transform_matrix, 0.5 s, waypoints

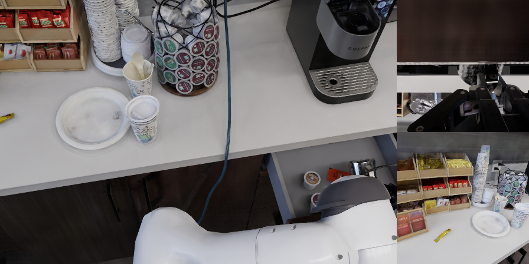R 297 -598 -29, 91 -1 -41, 1 100 -1, 15. Camera -212 -27 1107, 55 -8 -83, -14 -99 0
matrix: -0.406 0.008 0.914 0.297 -0.003 1.000 -0.010 -0.598 -0.914 -0.007 -0.406 -0.029; gripper: 0.015

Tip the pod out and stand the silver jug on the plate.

matrix: -0.412 0.002 0.911 0.299 0.005 1.000 -0.001 -0.593 -0.911 0.004 -0.412 -0.031; gripper: 0.000
